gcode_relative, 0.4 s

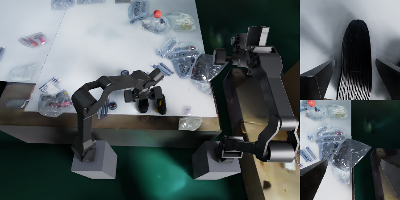R 354 -314 281, 75 0 -66, 0 -100 0, 86. L 291 64 23, 24 6 -97, 16 -99 -2, 67. Camera -181 19 851, 49 1 -87, 1 -100 -1

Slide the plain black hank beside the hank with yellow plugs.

T2 G91 G1 X0.0 Y-0.2 Z-0.7 A0.0 B0.0 C0.0 S0.0
